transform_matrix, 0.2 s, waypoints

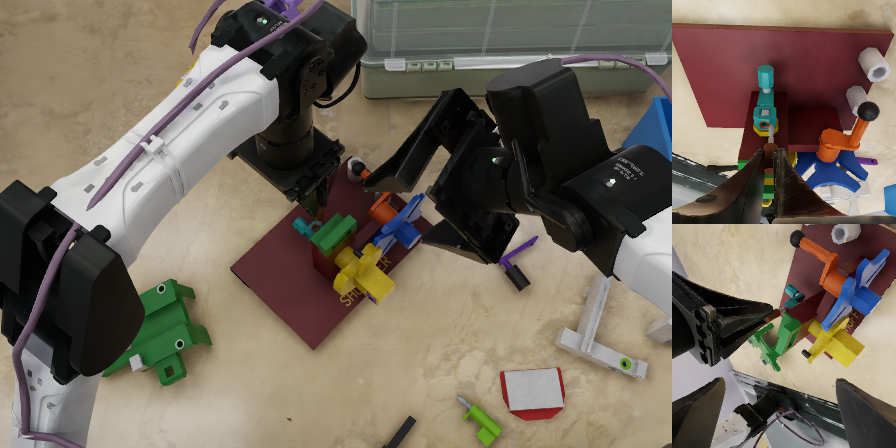R 285 -60 199, 40 54 -74, -34 -66 -67, 89. L 321 39 124, 0 5 -100, 75 -66 -3, 11. Camera 1 1 849, 38 1 -93, 0 -100 -1
right matrix: 0.849 -0.342 0.403 0.285 -0.522 -0.660 0.540 -0.060 0.081 -0.669 -0.739 0.199; gripper: 0.089
left matrix: 0.664 0.747 -0.001 0.321 0.747 -0.663 0.051 0.039 0.037 -0.035 -0.999 0.124; gripper: 0.011

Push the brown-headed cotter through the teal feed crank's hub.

right matrix: 0.849 -0.342 0.403 0.285 -0.522 -0.661 0.540 -0.060 0.082 -0.668 -0.739 0.199; gripper: 0.090
left matrix: 0.666 0.746 -0.005 0.319 0.745 -0.665 0.054 0.040 0.037 -0.040 -0.999 0.128; gripper: 0.000
